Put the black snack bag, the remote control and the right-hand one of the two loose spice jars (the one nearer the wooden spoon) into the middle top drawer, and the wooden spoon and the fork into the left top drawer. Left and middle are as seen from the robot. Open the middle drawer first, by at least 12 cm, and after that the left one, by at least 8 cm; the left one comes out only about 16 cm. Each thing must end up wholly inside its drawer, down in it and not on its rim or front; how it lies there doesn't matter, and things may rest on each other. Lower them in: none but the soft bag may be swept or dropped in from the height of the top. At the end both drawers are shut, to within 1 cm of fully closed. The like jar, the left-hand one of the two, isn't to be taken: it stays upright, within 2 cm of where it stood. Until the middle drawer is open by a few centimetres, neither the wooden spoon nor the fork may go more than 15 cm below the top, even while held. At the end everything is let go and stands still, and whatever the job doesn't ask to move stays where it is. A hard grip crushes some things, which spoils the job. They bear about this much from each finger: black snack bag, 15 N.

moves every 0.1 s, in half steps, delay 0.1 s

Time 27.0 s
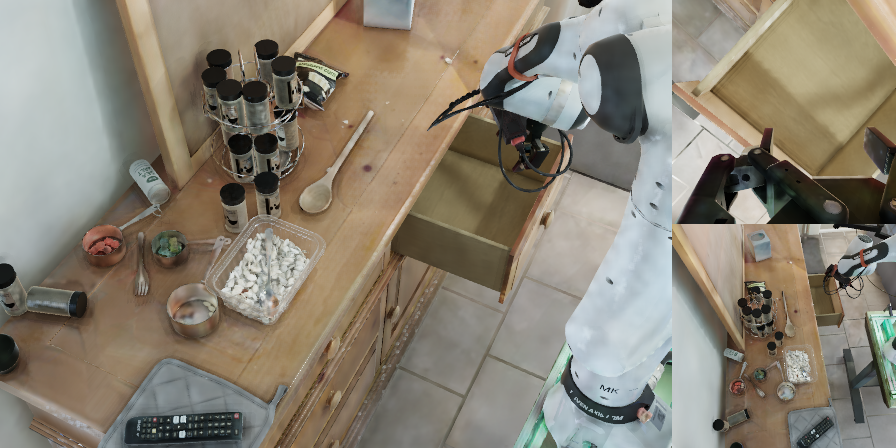C550 R576790541481597517466477591079e593657438

R340494591504450493500
R339496595504450493500
R336492598504450493500
R334488597506450496500
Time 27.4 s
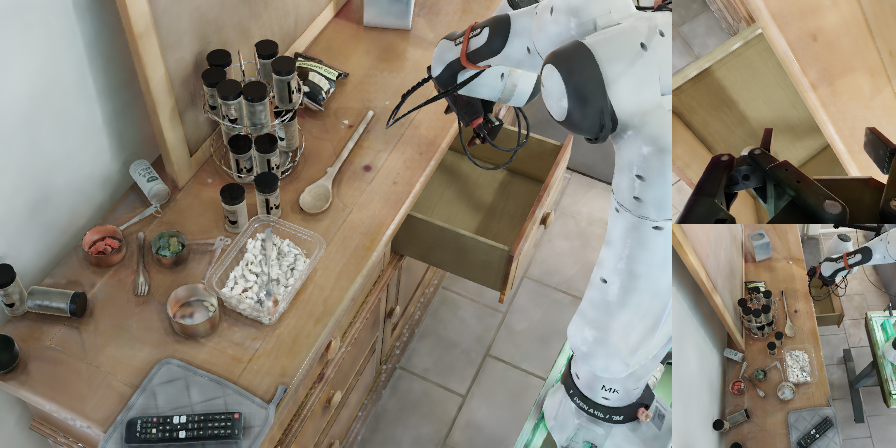C550 R554787554480596518446474580079e584661445

R333482599506450496500
R336478598506450494500
R337472601506450494500
R337468601507450492500
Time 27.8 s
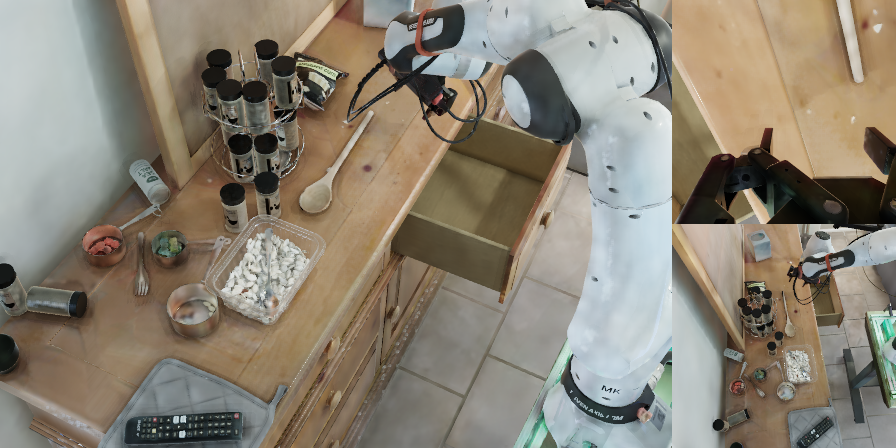C550 R530781567478596519429470564079e574669452

R339464601507448492506
R339462601507448492506
R348462598507450492507
R357462597507454492500
